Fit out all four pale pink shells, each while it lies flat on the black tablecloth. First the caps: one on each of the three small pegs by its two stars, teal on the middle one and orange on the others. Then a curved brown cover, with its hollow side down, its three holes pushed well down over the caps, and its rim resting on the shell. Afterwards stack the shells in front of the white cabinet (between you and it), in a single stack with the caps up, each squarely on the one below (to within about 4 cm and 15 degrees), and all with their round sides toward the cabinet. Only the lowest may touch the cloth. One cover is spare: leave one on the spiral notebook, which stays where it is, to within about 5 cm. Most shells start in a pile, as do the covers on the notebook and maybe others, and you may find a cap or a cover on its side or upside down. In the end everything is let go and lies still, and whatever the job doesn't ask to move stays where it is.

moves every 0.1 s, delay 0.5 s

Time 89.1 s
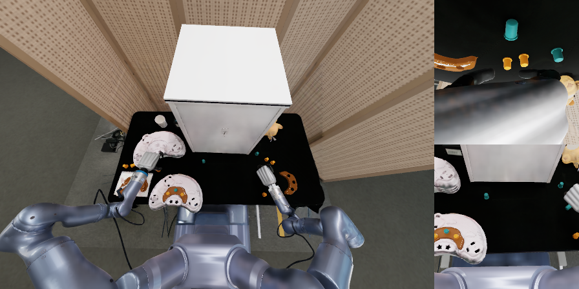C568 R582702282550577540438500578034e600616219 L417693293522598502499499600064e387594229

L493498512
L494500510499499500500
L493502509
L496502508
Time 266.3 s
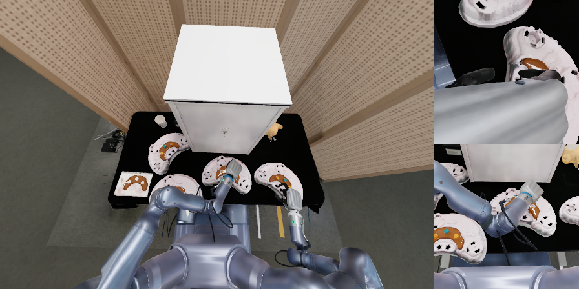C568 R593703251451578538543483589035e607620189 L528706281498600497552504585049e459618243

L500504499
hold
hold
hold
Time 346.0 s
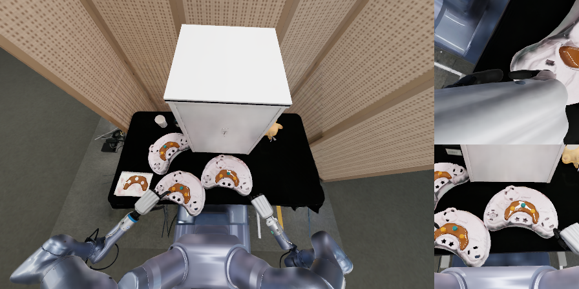C568 R554709239472593522453467582008e598632197 L431696240554584500543472586075e381619206

R477494512500503507540
R478494512500504506538
R473492515500505507525
R466490516500505509510
R479493511500504506500
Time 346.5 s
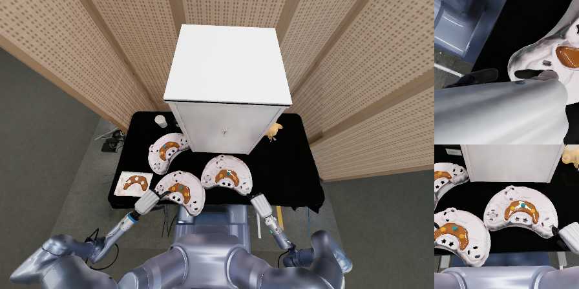C568 R551708241470593522455466583031e597632198 L431696240554584500543472586075e381619206

R478495511499504506500
R474495515498505507500
R470493516499505508500
R478495513499504506500
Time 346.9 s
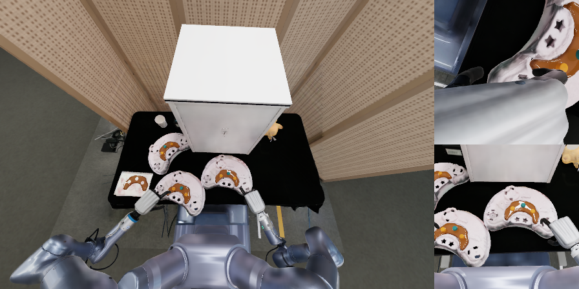C568 R541705246463590525464462585073e594635200 L431696240554584500543472586075e381619206

R483499510499503506500
R486501510499503505500
R488502509499503503500
R490501507499502503500
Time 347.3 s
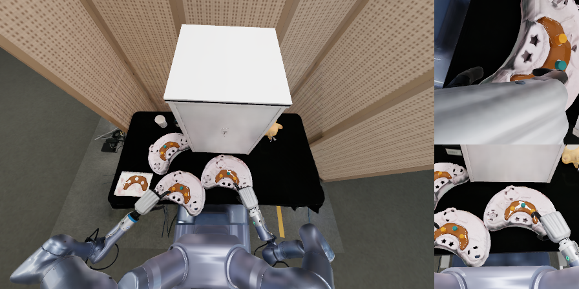C568 R531703252457586526473460588074e590638202 L431696240554584500543472586075e381619206

R492501505499502503500
R493501505499502502500e497504495
R494501504e498503495
R497503503500501502500
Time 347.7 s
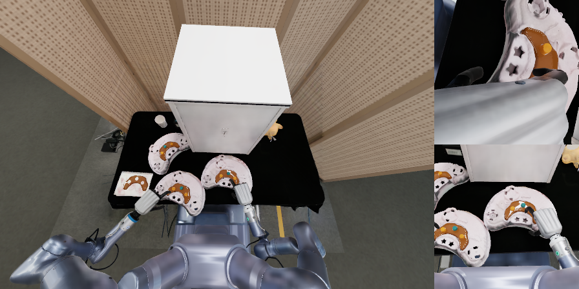C568 R525703256452583527480460589074e586641203 L431696240554584500543472586075e381619206

R498505502
R499505502
R499502501
hold
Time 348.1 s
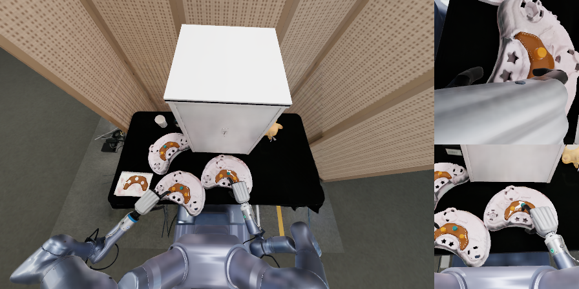C568 R522703258450582527484461590074e584643203 L431696240554584500543472586075e381619206

hold
hold
R499504500
R499507501
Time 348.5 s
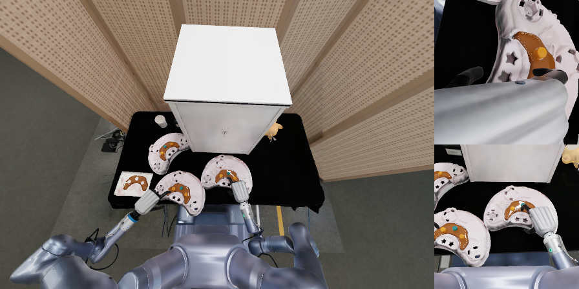C568 R521705259449582527485460590074e583644202 L431696240554584500543472586075e381619206

R500508501
R500507501
R501505501
R500505501
R501506501
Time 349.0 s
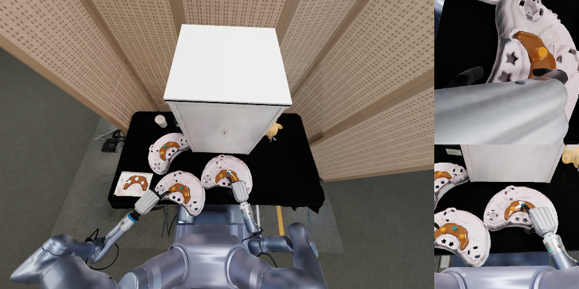C568 R521706260449582527485460590074e582644202 L431696240554584500543472586075e381619206

R500506501
R500506501
R500504500
R500504499
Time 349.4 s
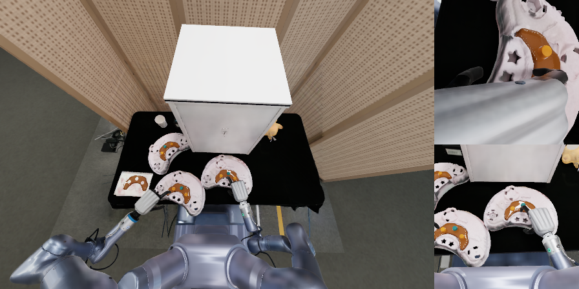C568 R521708260449582527485460590074e580646202 L431696240554584500543472586075e381619206

R500504499
R500504499
R500504499
R500504499
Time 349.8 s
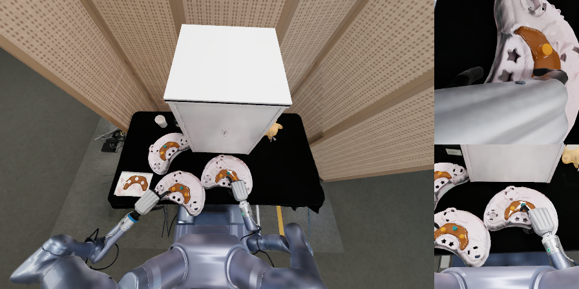C568 R521709261449581528485459590074e579646201 L431696240554584500543472586075e381619206

R500504499
R500504499
R500504499
R501504499
R501504499
R500504499
R500504499
R501504499498500499460
R501504499498500499460
R501504498498500499460
R501504498499500499460
R501504498499500499460
R501504498
R501504498
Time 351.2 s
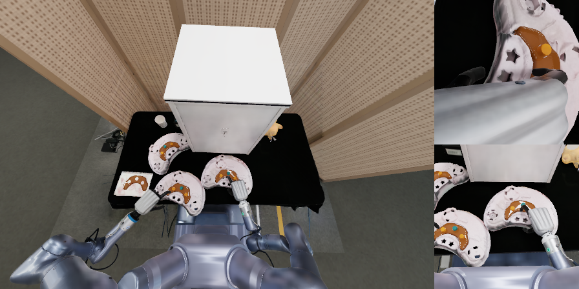C568 R521709261448581528486459590070e579646201 L431696240554584500543472586075e381619206

R501504498
R501504498
R501504498
R501504498
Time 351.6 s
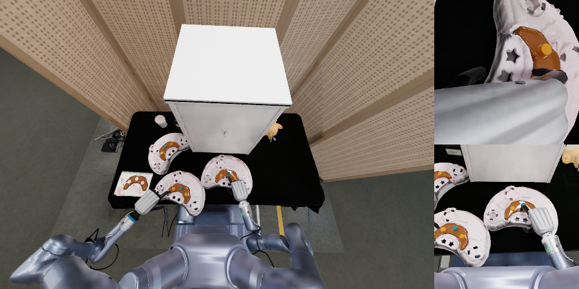C568 R521709261449581528486459590069e579646201 L431696240554584500543472586075e381619206

R501504498
R501504498
R501504498
R501504498
R501504498
R501504498
R501504498
R500502499
R500501499
R500500499
R500499499
R500497499
R500495499
R500494500
R500492500
R499489502500500501490
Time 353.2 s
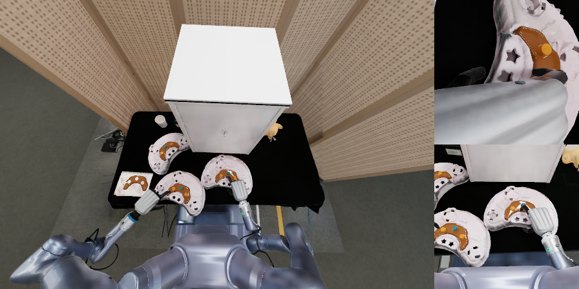C568 R521709261449581528486460591069e579646201 L431696240554584500543472586075e381619206

R499488503498501502490
R500487506497502502490
R501486507497503502490e511493500
R501486508497503503490e510493500
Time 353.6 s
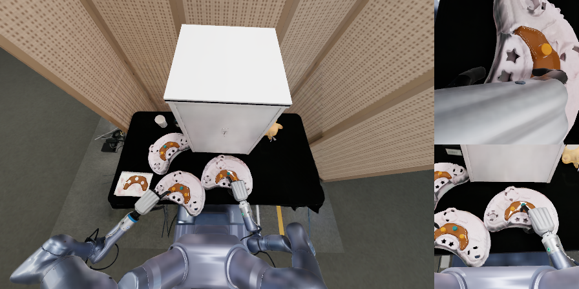C568 R521709260450582527485462591069e581645202 L431696240554584500543472586075e381619206

R502488508496503503490
R503490509496503502490
R502491510497503502490
R501493507
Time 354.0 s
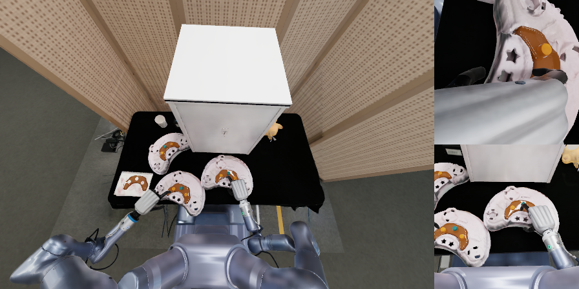C568 R521706261449583523487466593069e584643203 L431696240554584500543472586075e381619206

R501493506499501502490
R501493507498502502490
R501493508
R500494506
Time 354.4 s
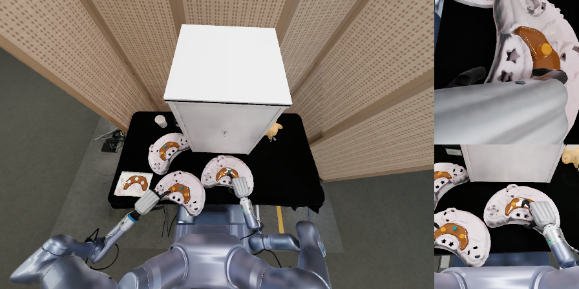C568 R521703263448583519491473596069e587640204 L431696240554584500543472586075e381619206

R500494504
R500494503
R500495503
R500495503
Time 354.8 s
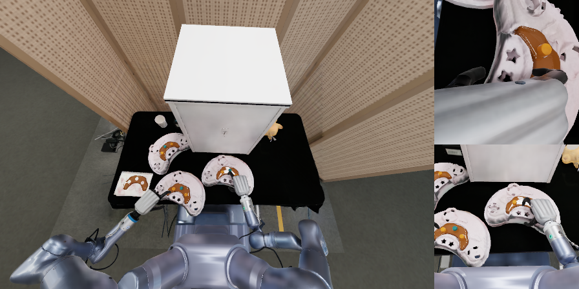C568 R522703265447583517493476597069e588639206 L431696240554584500543472586075e381619206

R500495503
R500495502
R500497501
hold
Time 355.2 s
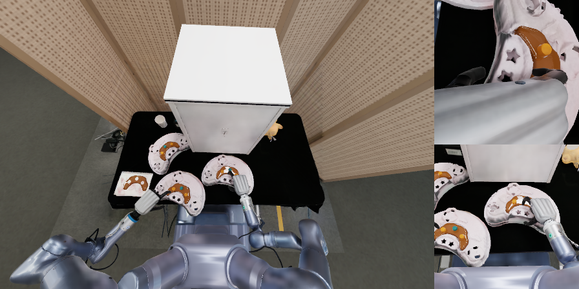C568 R522702266447583517493477597069e589639206 L431696240554584500543472586075e381619206

hold
hold
R500503501
R500506501500500499490
R499505500
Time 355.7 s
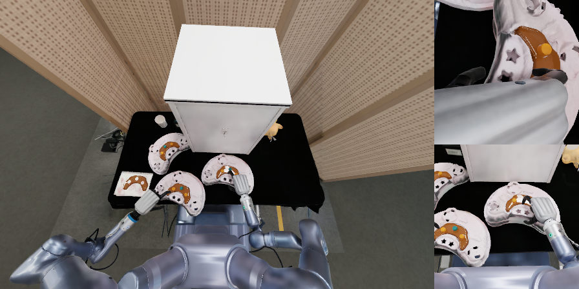C568 R522701266447583518494475597069e589639206 L431696240554584500543472586075e381619206

R499505500
R499507500
R499508500
R498508499
R498505499
R498502499
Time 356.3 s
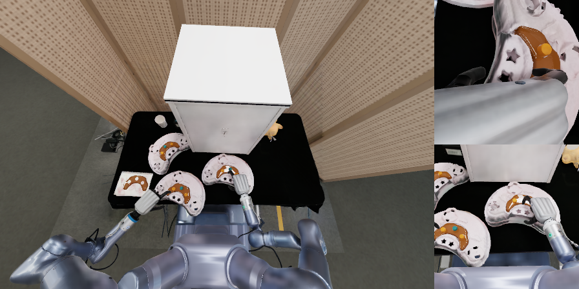C568 R522703267448583518494475597069e588639206 L431696240554584500543472586075e381619206

R499501499
hold
hold
hold
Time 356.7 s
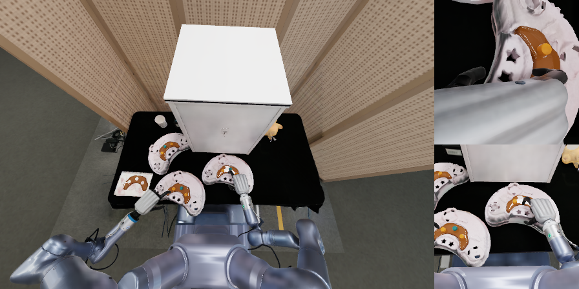C568 R522705267448583518494475597069e587640206 L431696240554584500543472586075e381619206

hold
R499502501
R500503504
R500502504
R501501502
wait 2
R501501500500501500514 L503505500
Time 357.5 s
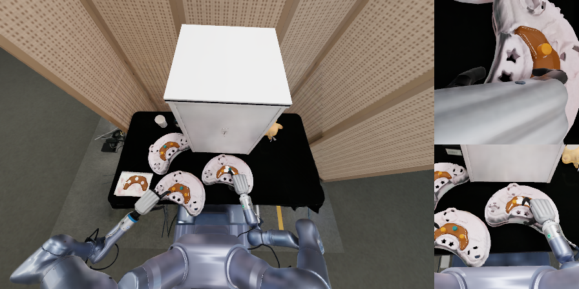C568 R522706267447583518494475597069e586640206 L431696240554584500543472586075e381619206

R501501500500501500514 L505510501499501499500
R501501500499500500510 L509514501498502499500
L510517502499503500500
L511516502499503499500
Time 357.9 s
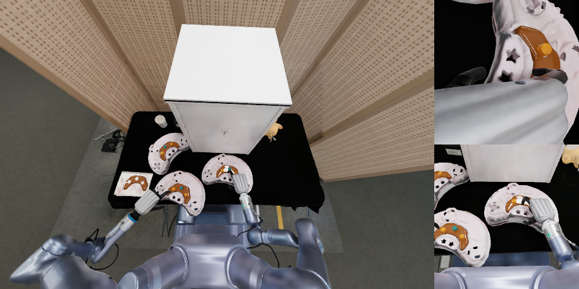C568 R522706268447583518493475597069e586640206 L431696240554584500543472586075e381619206

L510515502498503499500
R500489500 L507512501
R500478500 L504511501
R502479501 L503509501
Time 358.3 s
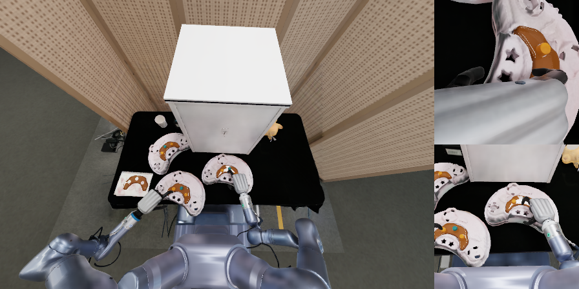C568 R522706268447583518494475597071e586640206 L434700240555584498545473585075e383622206

R504487500501500500500 L503508500
R517490497502499499500 L502506500
R528488493503497499500 L501505500
R526492495502498498500 L501503500
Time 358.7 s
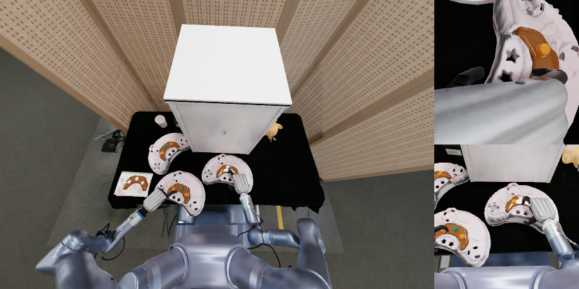C568 R522704268448584517493476597071e588639207 L437706241555583494548474584075e386627206

R525495494501497497500 L501502500
R529495492500496498500 L501502500
R535496492500496496500 L500502500
R534496492499496496500 L500502500
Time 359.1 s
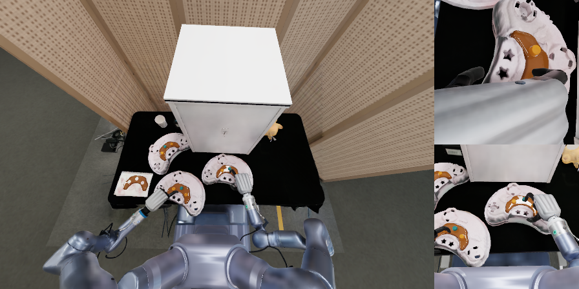C568 R526698267447583518492474596071e593635207 L438709241555583494548474584075e388630205

R535496491499495496500
R534497492499495496500 L501501500
R535497492498496496500
R535496491498496496500 L500501500
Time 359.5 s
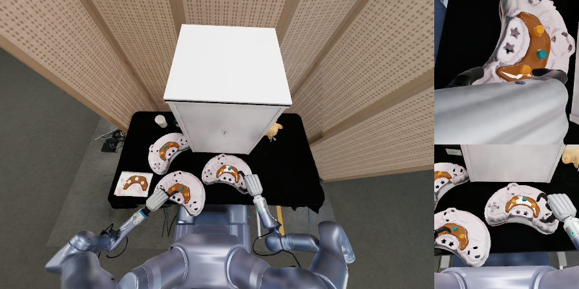C568 R538695265449584517487473595071e600626206 L438709241555583494548474584075e388631205

R534495492499496496500 L500501500
R534494492499496496500
R533494492498496496500
R530495493498497496500
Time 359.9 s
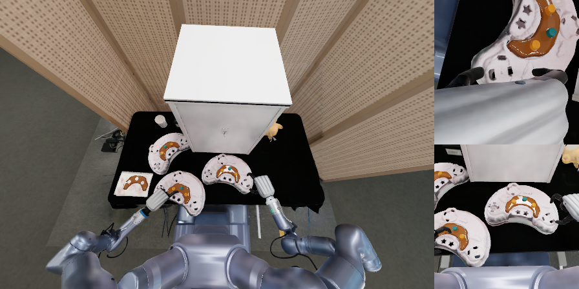C568 R552693261452587513481475595072e606615206 L438710241556583494548474584075e388631205

R520496495499498497500
R515495496500498498500
R513495496
R513496497499499498500
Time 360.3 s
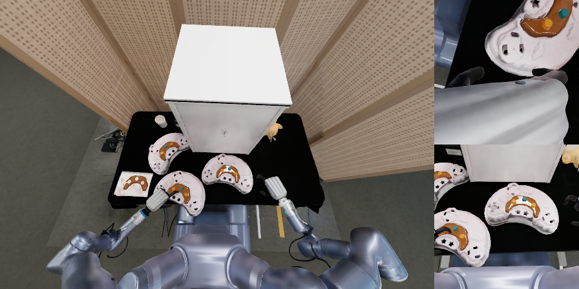C568 R566691258455589508475479594072e610605205 L438710241556583494547474584075e388631205

R510498497
R508498497
R507498497500498500500
R507498497
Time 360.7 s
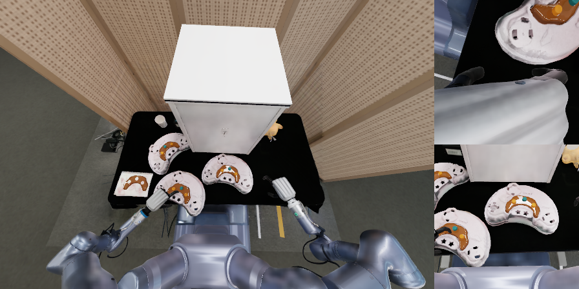C568 R574689256458590506472481594072e611600205 L438710241556583494547474584075e388631205

R507498498499499499500
R507498497
R504499498
hold
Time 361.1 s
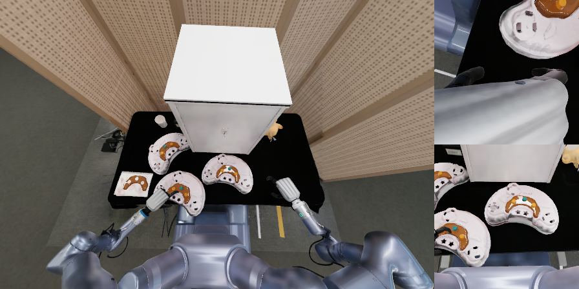C568 R579688256459591504470482594072e611598205 L438710241556583494547474584075e388631205

hold
hold
hold
hold
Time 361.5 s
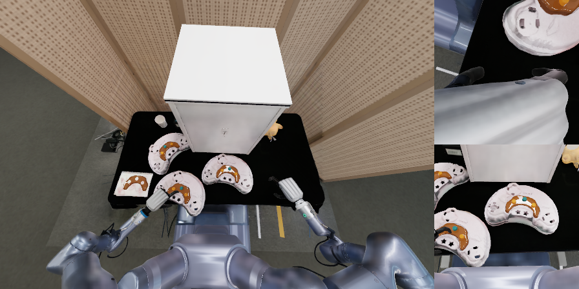C568 R581687255459591503469483594072e611597204 L438710241556583494547474584075e388631205

L500504500
L500508501500501500500
L501508500
L501506500
L501503500
L501504500
L500505500
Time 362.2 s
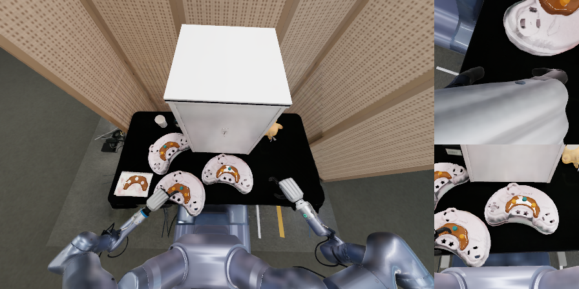C568 R581687255459591503469483594072e611596204 L438711241555583494548474584076e389632204

L501504500
L501505501
L501505500
L500504499
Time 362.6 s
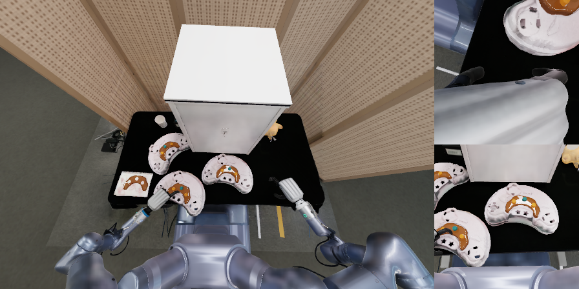C568 R581687255459591503469483594072e611596204 L438714241555583494548475584076e391635203

L500504499
L500504499
L500504499
L500504499
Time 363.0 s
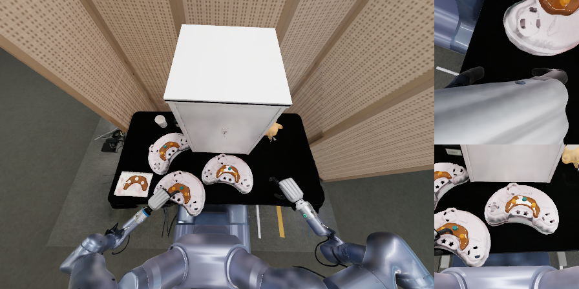C568 R581687255459591503469483594072e611596204 L438715241556582494548473584076e393637202

L500504499
L500504499
L500504499
L500504499
L500504499
L500504499
L500504499
L500504499499500501460
L500504499499500501460
L499504498499501501460
L499504498499501501460
L499504498499500502460
L499504498
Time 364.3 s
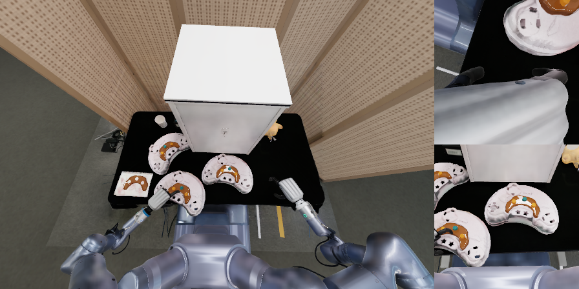C568 R581687255459591503469483594072e611596204 L439715242557582495547473584071e393637202

L499504499
L499504499
L499504499
L499504499
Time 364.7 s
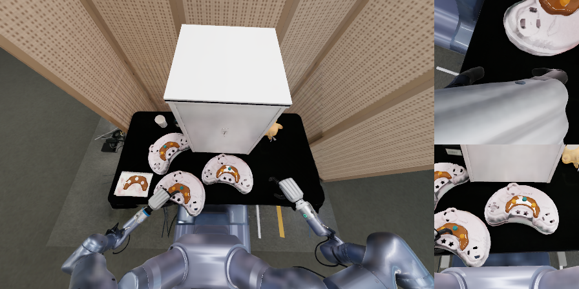C568 R581687255459591503469483594072e611596204 L439715242557582495547473584066e393637202

L499504499
L499504499
L499504499
L499504499
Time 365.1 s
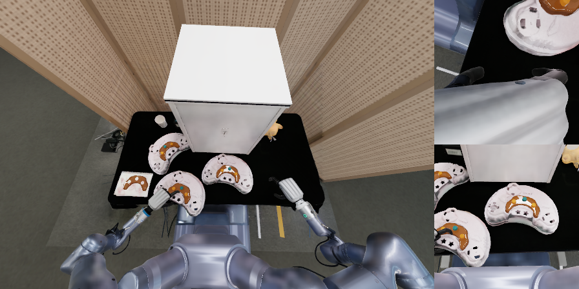C568 R581687255459591503469483594072e611596204 L439714242557582495547473584065e393637202

L499504499
L499504499
L499504499
L499504499
L499503499
L500501500
L500500500
L500498500
L500497499
L500495499
L500493500
L500492501
L500494501
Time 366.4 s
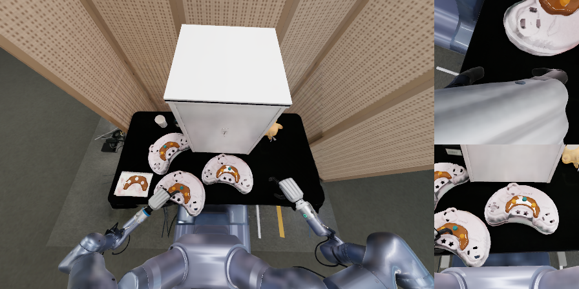C568 R581687255459591503469483594072e611596204 L439714242556583494547474584065e392636203

L501496501
L501497501
L501497500
L501497500
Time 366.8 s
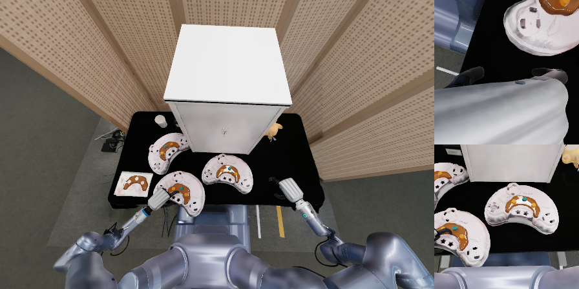C568 R581687255459591503469483594072e611596204 L438713241555583493548475584064e390634204

L501497500
L501497501
L501498501
hold
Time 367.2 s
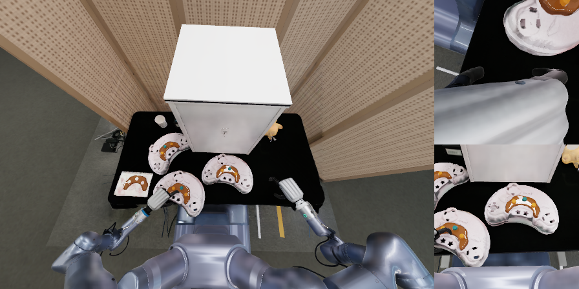C568 R581687255459591503469483594072e611596204 L438713241555583493548475584063e390633204

L500500501500500500475
L500500501500500500482
hold
hold
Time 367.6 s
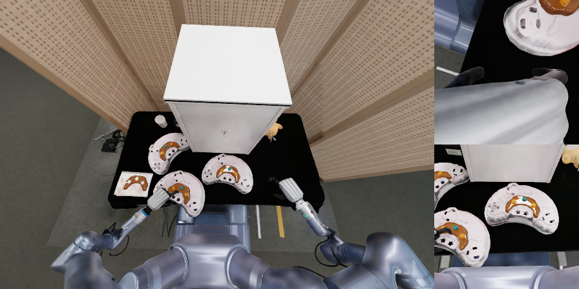C568 R581687255459591503469483594072e611596204 L439712241555583493548475584045e390633205

hold
hold
hold
L500495500
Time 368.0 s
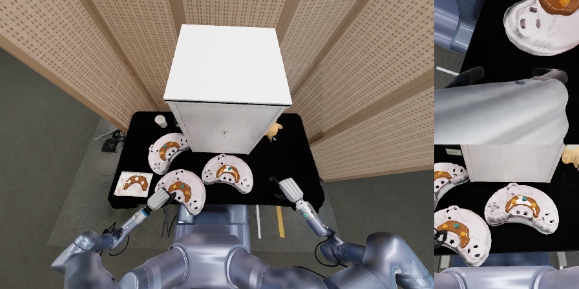C568 R581687255459591503469483594072e611596204 L439712241556583494548474584000e390633205

L499490500
L492489507500500503500
L486490513500500505500
L479492521500499507500
L476495525499499509500
L475496527499499510500
L476500527498499511500
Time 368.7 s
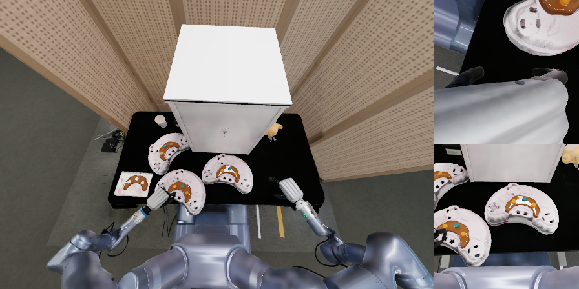C568 R581687255459591503469483594072e611596204 L438709242555583494548475584000e388630207

L477504527497498511500
L478505528498498511500
L479510527497497512500
L480514526497497512500
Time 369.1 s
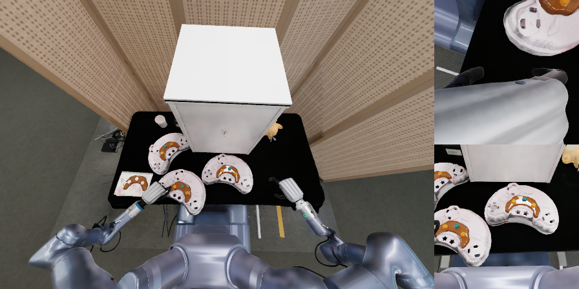C568 R581687255459591503469483594072e611596204 L430706251546588493549480585000e385621213

L483514521497497510500
L489513512499498507500
L495512506499499504500
L499511499
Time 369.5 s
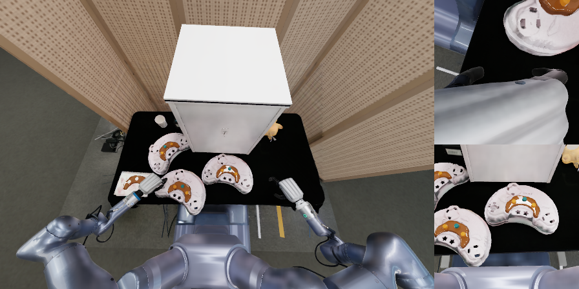C568 R581687255459591503469483594072e611596204 L421708262532594491549491587000e384613220

L500508496
L500505491
L500502489
L500501486
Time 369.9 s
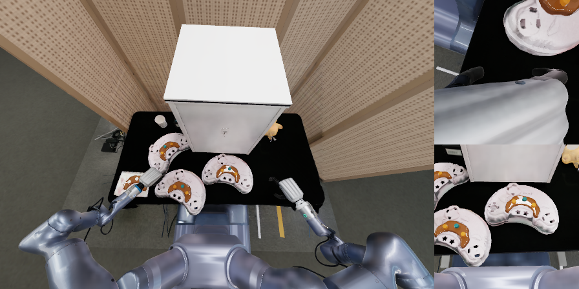C568 R581687255459591503469483594072e611596204 L415713270521597490546500589000e386611223

L499500485
L498500482
L498500480
L499501479
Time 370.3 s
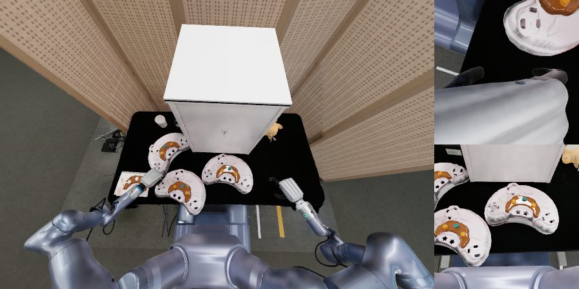C568 R581687255459591503469483594072e611596204 L415716268520597489546500589000e387613223

L499501481
L499501487
L499501489
L499501488
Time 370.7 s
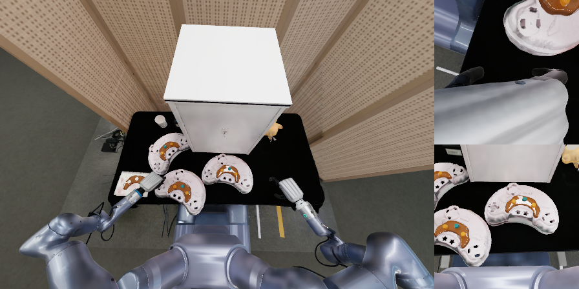C568 R581687255459591503469483594072e611596204 L415716262520597490546500589000e385613221

L499501488
L499501490
L499501491
L499501490
